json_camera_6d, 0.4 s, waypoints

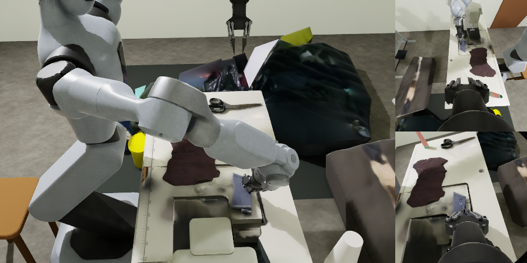R 172 196 1145, -9 40 91, 99 13 4, 9. L 152 -297 1285, 1 97 24, -100 1 -1, 30. Camera 894, 0 -77 -64
{"right": {"position": [0.172, 0.196, 1.145], "rotation": [0.096, -0.907, 0.411, 0.991, 0.125, 0.044], "gripper": 0.009}, "left": {"position": [0.152, -0.297, 1.285], "rotation": [0.010, 0.242, -0.970, -1.000, 0.011, -0.008], "gripper": 0.030}}

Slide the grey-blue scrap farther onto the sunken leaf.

{"right": {"position": [0.172, 0.196, 1.145], "rotation": [0.090, -0.907, 0.411, 0.992, 0.120, 0.049], "gripper": 0.025}, "left": {"position": [0.152, -0.297, 1.286], "rotation": [0.011, 0.243, -0.970, -1.000, 0.010, -0.008], "gripper": 0.030}}
